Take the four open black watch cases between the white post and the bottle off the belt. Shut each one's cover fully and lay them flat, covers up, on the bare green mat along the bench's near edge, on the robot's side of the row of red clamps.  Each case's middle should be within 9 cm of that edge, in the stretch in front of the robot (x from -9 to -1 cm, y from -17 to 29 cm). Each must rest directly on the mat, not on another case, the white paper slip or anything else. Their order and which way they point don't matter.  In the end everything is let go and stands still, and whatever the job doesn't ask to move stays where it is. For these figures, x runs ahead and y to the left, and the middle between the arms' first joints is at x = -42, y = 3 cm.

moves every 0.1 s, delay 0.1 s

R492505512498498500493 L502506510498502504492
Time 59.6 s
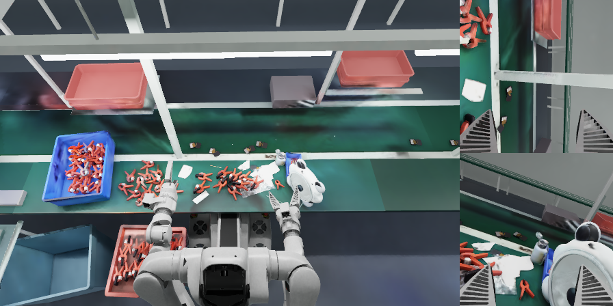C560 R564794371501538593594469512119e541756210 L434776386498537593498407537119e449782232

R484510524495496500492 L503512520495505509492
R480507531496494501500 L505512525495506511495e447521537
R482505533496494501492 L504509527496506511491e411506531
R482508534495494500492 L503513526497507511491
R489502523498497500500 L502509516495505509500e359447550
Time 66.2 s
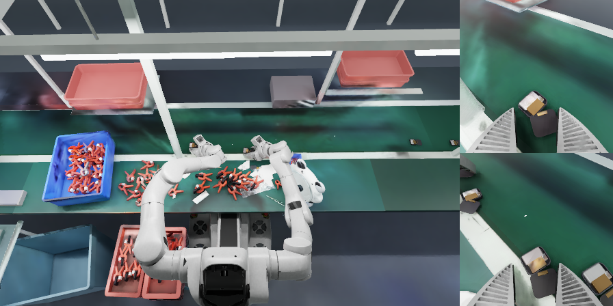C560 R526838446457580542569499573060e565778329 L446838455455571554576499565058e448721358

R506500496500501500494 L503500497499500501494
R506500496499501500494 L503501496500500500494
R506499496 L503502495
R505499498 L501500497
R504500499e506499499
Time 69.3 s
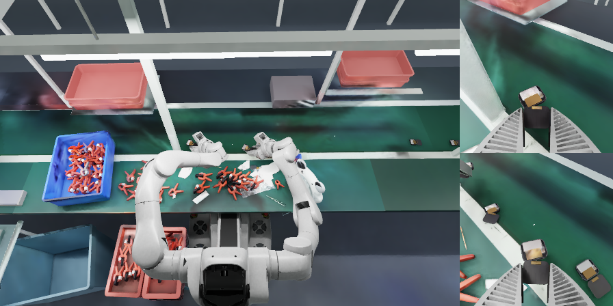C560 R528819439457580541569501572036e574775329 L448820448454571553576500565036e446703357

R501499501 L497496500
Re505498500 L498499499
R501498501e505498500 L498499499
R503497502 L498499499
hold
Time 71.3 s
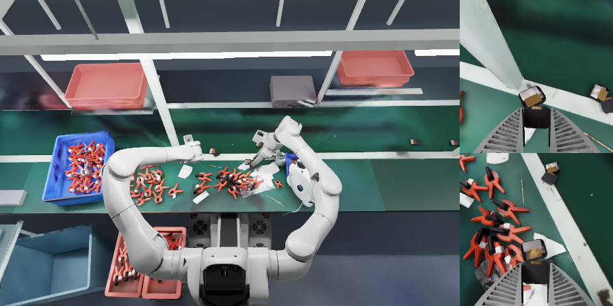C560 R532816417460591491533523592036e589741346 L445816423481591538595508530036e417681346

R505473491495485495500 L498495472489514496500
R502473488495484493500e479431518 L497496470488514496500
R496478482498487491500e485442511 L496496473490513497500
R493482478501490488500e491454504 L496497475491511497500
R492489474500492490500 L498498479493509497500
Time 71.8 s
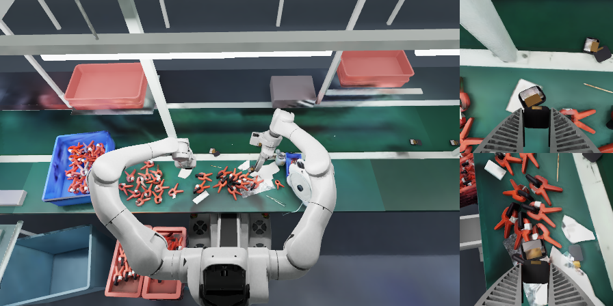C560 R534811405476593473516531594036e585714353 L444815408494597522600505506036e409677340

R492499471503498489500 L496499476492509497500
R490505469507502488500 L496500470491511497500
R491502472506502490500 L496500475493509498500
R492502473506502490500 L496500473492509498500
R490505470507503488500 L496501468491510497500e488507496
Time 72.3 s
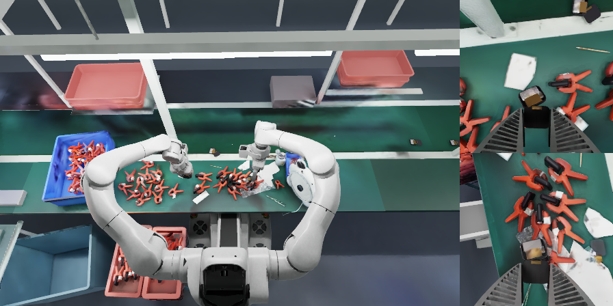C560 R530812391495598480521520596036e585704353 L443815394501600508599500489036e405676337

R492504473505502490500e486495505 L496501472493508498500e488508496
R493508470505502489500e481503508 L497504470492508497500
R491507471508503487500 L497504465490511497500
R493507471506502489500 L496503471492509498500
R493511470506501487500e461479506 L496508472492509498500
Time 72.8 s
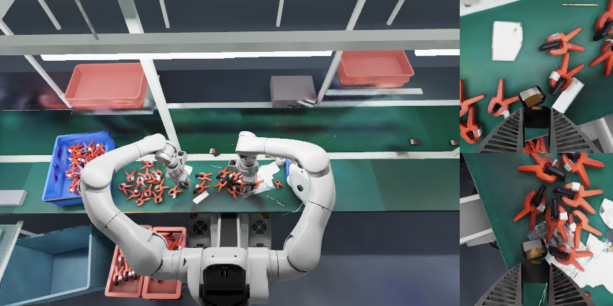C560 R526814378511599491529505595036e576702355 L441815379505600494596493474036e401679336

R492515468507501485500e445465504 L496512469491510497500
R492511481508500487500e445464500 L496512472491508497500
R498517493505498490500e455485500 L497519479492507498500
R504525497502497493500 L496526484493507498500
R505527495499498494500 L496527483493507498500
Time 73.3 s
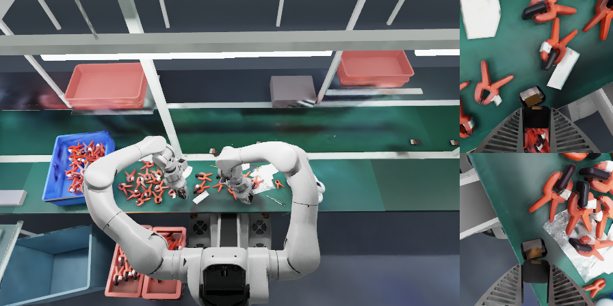C560 R526822367530595498530492595036e557693357 L439822369508598481591485461036e401684338

R503524493498498495500 L497522484493505499500
R506519493499499498500e486503500 L497517485496502500500e507505507
R509514495e494495498 L496513487e504498502
R503509499 L499507495
R504507500 L500505496
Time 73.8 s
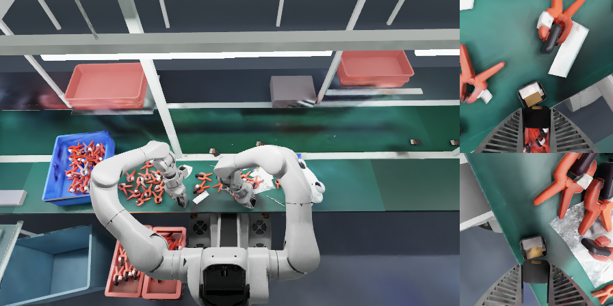C560 R530831364535593497528492596036e551696357 L437831362508596474588481457036e402690342

R502505500 L498504497
R502505500e495497499 L498505498
R502507500e493497499 L498505498e507496503
R500505501 L498506497e508495503
R500505500 L501502501
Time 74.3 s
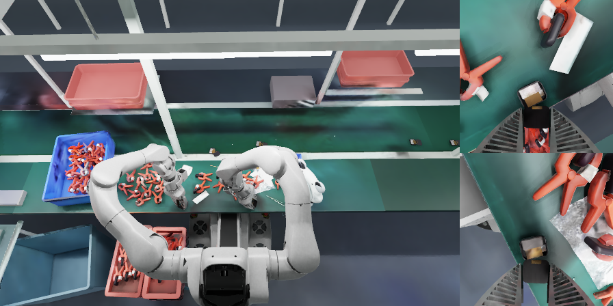C560 R532834364535593497528492596036e551695357 L437833360508596474589481458036e402690342

R501505500 L500503499
R501505500 L499504498
R500505500 L499503499
R499504500 L499502499e504498502
R499503500 L499502499e504498502
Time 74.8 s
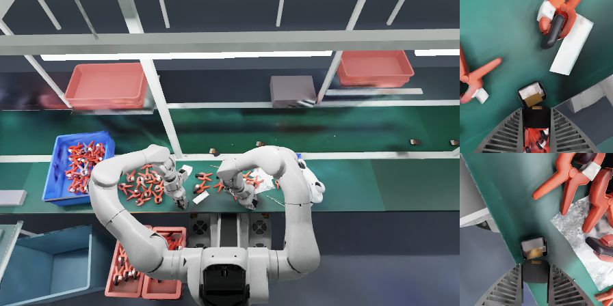C560 R532835364535594497528492596036e551696357 L436834360508596474588481457036e403689342

R499502501
R499502501
R499502501
hold
hold
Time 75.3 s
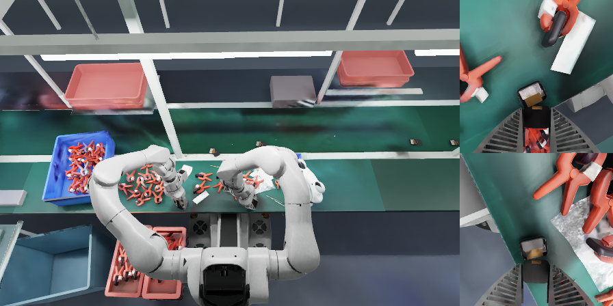C560 R532835364535594498528492596036e551696357 L436835360508596474588482457036e403689342

R501501500500500500518 L501500499500500499518
R501501499500500499518 L501499499500500499518
R506503497500498507511 L499501494507497502511
R511504494501497515500 L496503489514493504500
R519499492500498520500 L496500481517491504500
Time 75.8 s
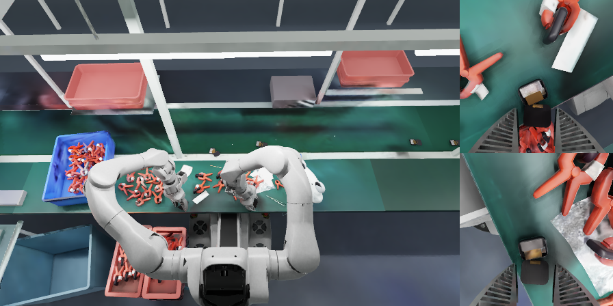C560 R534837364530595499525493597053e558695356 L435836358506598480590486458052e399688338

R522495493500499521500 L498497477517491503500
R514498494501499520492 L502499485513493501492
R503502496501499519492 L504501497509495500492e475518473
R494502499500500511484 L503503503504498500484e489513490
R490499503500501504484 L505504501501499500484
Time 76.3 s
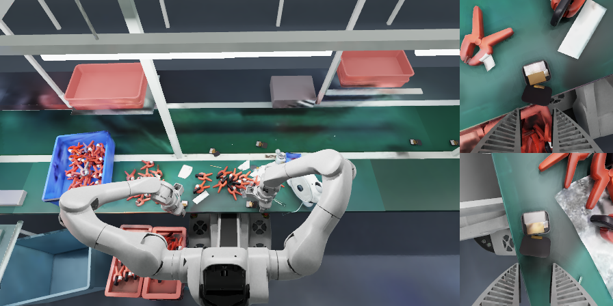C560 R542838362499600501522500598041e594692345 L434837351501600503594500467041e383690321

R489496504500500501484 L504501504500500500484
R488494502500500501484 L503497506499500500484
R487491502500500500486 L503493508499499500485
R487488503500500500492 L502491508499500501489
R486487506e493498504 L503491511500500501495
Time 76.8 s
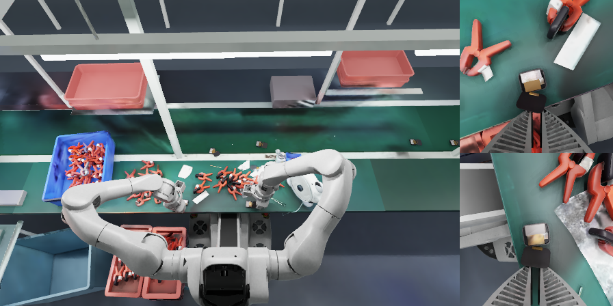C560 R537836363497600500522500597007e594692345 L436835355502600503594499467008e385690323

R484488506 L503491515
R482493505 L504495517
R481497504 L505499517
R488499503 L502502508
R490502502499500496500 L502504506495500501500
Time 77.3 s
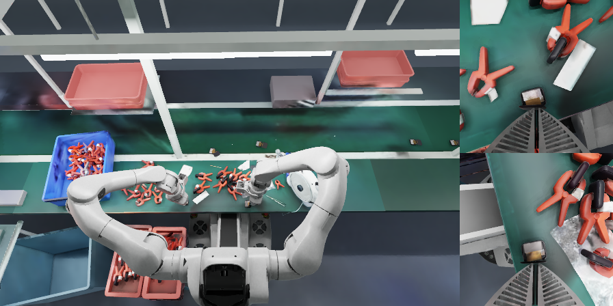C560 R529833366497600501522500597003e588692348 L439832364501600505594500467002e390686329

R488503502498500493500 L503505506492500502500
R490503501499499494500 L500505505493501503500
R495505499499499497500 L499508500496501502500
R497506499 L499509498
R497506499 L500509498
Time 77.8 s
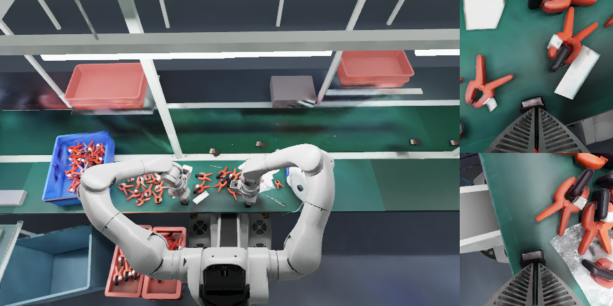C560 R525835367504600499523500597003e579693353 L440833367499600497594500467002e398686336

R497505499 L500507500
R498503499e501507501 L500505500
R498503500e502507501 L500505500
R499503500 L500506501
R498502500 L499505500
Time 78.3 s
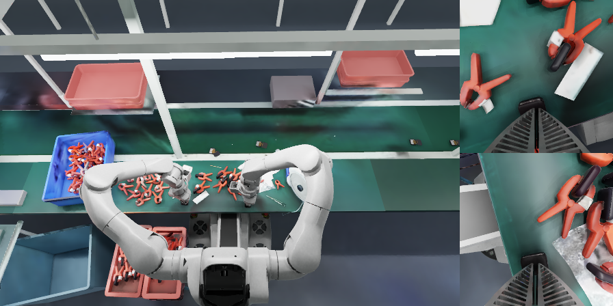C560 R525837366504600499522501597003e578696354 L440836366499600496594500467002e398687338

R498502501 L499504499
R498502501 L499504500
R498501501 L500503499
R498501501
R498501501
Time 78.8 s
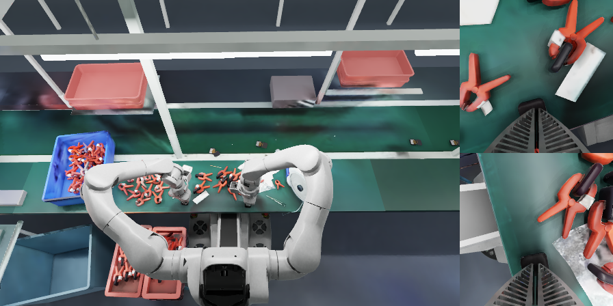C560 R525838366504600498523501597003e579696353 L440837367499600496594500467002e398687337

R498501501
R498501501
R498501501
R498501501
R498501501
R498477503502503501506 L499481501502498500506
R498454505503506502506 L499461502504496500506
R501448523505510504516 L504454514507494500514
R505455539507513505514e528484481 L508457524510493500513
R506473541506514505521e525498487 L510472530510493500520
R507487540505512505515 L512485531509494500515
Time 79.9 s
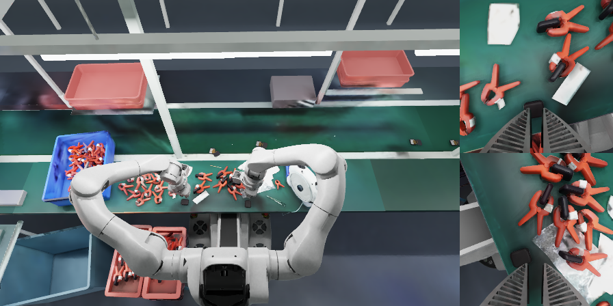C560 R526821375499600505537496593023e586688348 L442821372499600506597503475018e395680331

R507494537505511504508 L512493529508494500508
R504497523503507503500 L508497516505496500500
R504499522502507503514 L508500515504496500514e515491508
R506501530503509504514 L511501522506495500514e520491512
R507501536504511504508 L512499531508494501508
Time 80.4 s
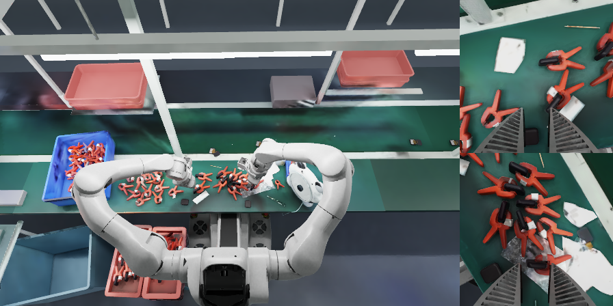C560 R529818391494599512552493585042e592691346 L447818385498598518599505485037e399677332

R504501522502507502500 L508500518505496501500
R504501522502507503513e506513500 L507503516504496501513
R506501529503509504513e507517500 L510503522506494500513
R508501535504510504507 L511503527507493500507e520500513
R504500523503507502500 L506503516504496500500e519496509
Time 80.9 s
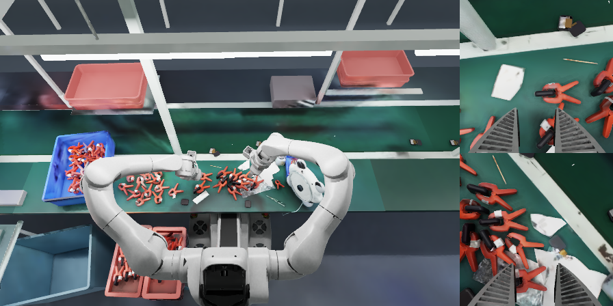C560 R532819406491598519565492576058e594696346 L453818398496595530600506494052e405677338

R502500524503507503510 L507503518505496501510
R502501531503509504510 L510502525507494500510
R504502536504511505505 L512505527508493500506
R501501523503507503500e502514502 L506505515504496501500
R502502523503507503505e502516502 L507506516504496501506e520505511
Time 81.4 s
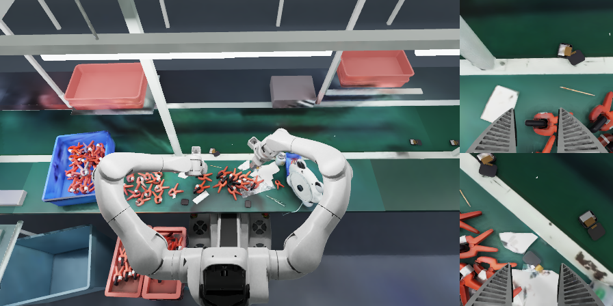C560 R535819421489596526575491565067e594701347 L458818409493591540600506504061e414679344

R506506528503509504505 L510507523507494500506e525508514
R507507534504511505500 L513508526508493500500
R502503522503507503500 L508507514504496500500
R503504522503507503500 L508508515504495501500
R503505530504509505500 L510509522507493501500
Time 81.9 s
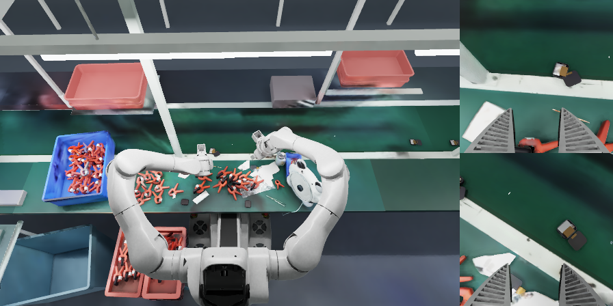C560 R538822434488593534584492553071e594707348 L463820420489587549599506513065e423683349

R505507536504511505500 L514512525508493500500
R501505522502507503500 L508509514504496500500
R501505521503507503500e495518503 L508509515505496501500e524512507
R503506529504510504500e494523503 L511509522507494501500e532517508
R509511533504512505500 L515511525508493501500
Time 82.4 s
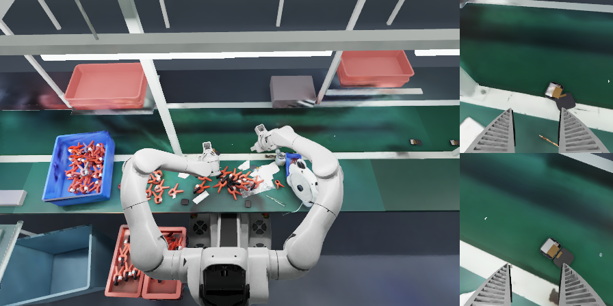C560 R540824449488590542592494539071e592714350 L468823431483580557597504523065e434691354

R504508519502507503500 L509508514505496500500
R501506518502506503500 L508509511504496500500
R500504523503507504500 L508508516505495500500
R501505523503507503500 L509509516505495500500
R499504518502506503500 L507508512504496501500
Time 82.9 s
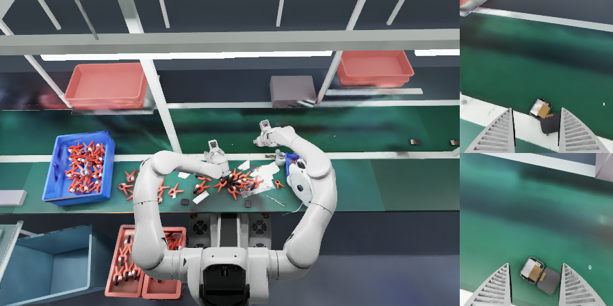C560 R545828461490587548597497525071e588722352 L474827441478574564595500532065e445700357

R498503515502505503500 L506506509503497501500
R498502511501504502500 L505504507502498500500
R496504503 L502506502
R496505498 L500507498e508504499
R496505497 L500508496e508503499
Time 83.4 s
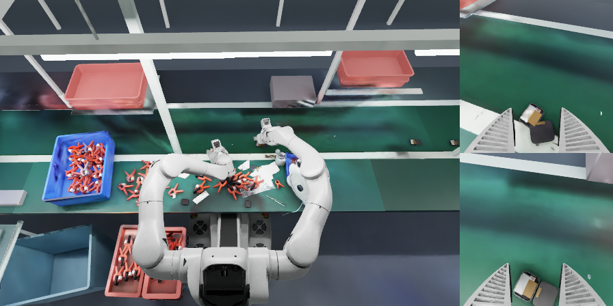C560 R545830466492586550598499519071e584726353 L476829445476571566594499535065e451706357

R497504497 L500505498
R498504497e504507497 L499504499
R499504497e504507497 L498506497
R500507495 L499507497
R499505496 L499506497
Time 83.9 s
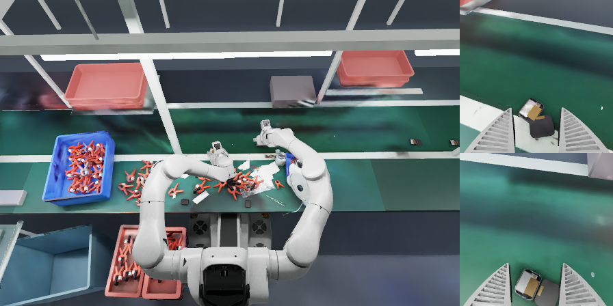C560 R545832465491586550598499519071e585728352 L477831443476571566594499535065e453707357

R498501498 L498504499
R498499500 L498502500
R498499501 L498501500
R498499501 L498501499
R498498501 L498502499
R498498501 L498501499
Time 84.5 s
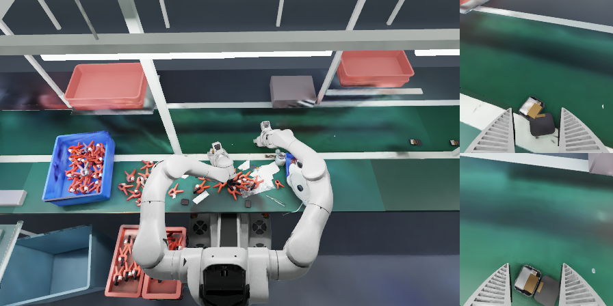C560 R545833464491586550598499519071e586729352 L477832443475571566593499536065e453708357

R498499500
hold
hold
hold
hold
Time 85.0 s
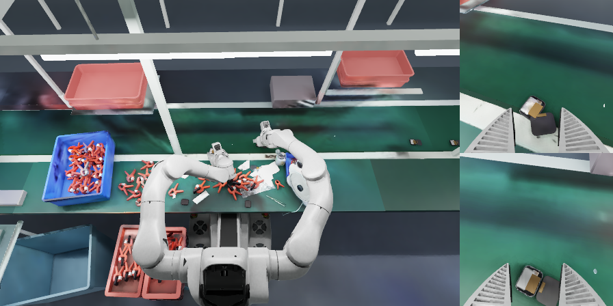C560 R545833464491586550598499519071e585729352 L476833443475571566593500536065e453708357

R495500509500500500495 L502501502500500500495
R490502518500499501495 L504502504501500500495
R490507509500499501494 L505503504500500500494
R496511497500500500494 L506503503500500500494
R499511494500500500494 L505503502500500500494
R501510495 L505505499499500500494
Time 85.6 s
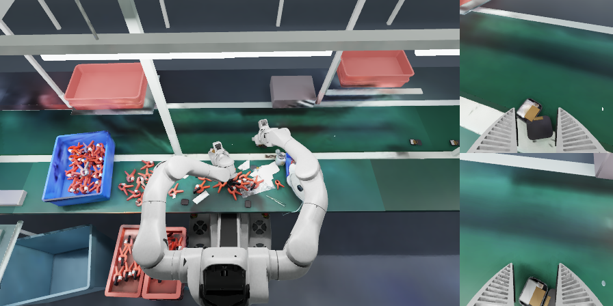C560 R542835468490586551598500519060e580731353 L477833445475570567593499536056e455709357

R501508495 L503505498499500500495
R502507496 L503505497
R502505493 L502505497
R501504489499500499505 L501505498
R502503488499500499504 L501504499
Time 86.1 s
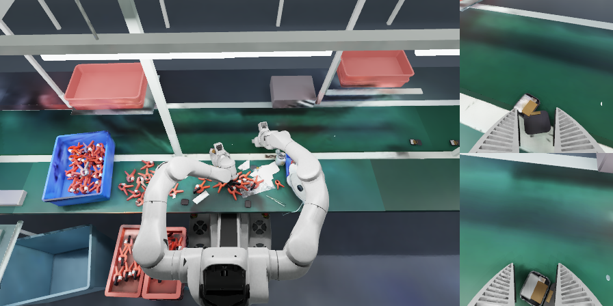C560 R542838466490586551598500519059e582732352 L479835444475571566593500536050e456711357

R501499489 L501504499
R501499489 L501503499
R501499488e514501493 L501503499
R500500488e512502493 L501502500
R500504487 L501502500
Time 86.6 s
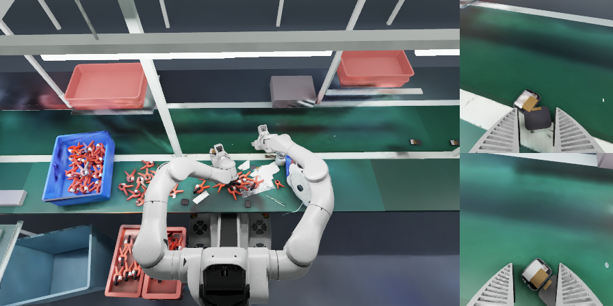C560 R542837461491586551598499519061e588731350 L479837443475571566593500536050e456712357

R499504490
R499503492499500501495
R499503492499500501495 L501500501
R500502492499500500494
R500502493500500500494 L501501500
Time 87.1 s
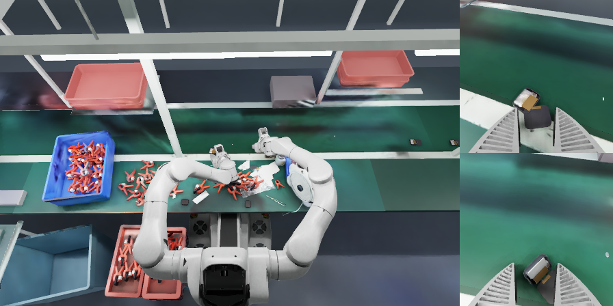C560 R542838457490586551598500519056e591731349 L479838443475571566593500536050e456713357

R500502493500500500494
R500502493
R501502494
R501502496
R501502497
